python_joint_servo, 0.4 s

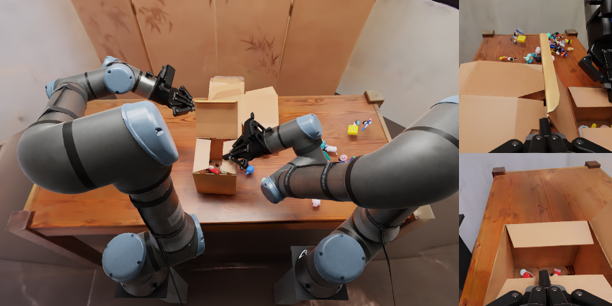R joints -52 -95 -144 9 128 -34, 338 19 159, 3 80 -61, 100 -6 -4, 1. L joints -68 -98 -108 -99 41 129, 493 119 224, -6 -84 -54, -100 5 3, 0. Camera -159 7 983, 53 0 -85, 1 -100 0
right.servo_j([-0.911, -1.662, -2.518, 0.164, 2.233, -0.596])
right.gripper.move(0.001)
left.servo_j([-1.179, -1.710, -1.877, -1.723, 0.719, 2.259])
left.gripper.move(0.000)

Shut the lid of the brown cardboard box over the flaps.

right.gripper.move(0.000)
left.servo_j([-1.150, -1.623, -1.918, -1.794, 0.735, 2.294])
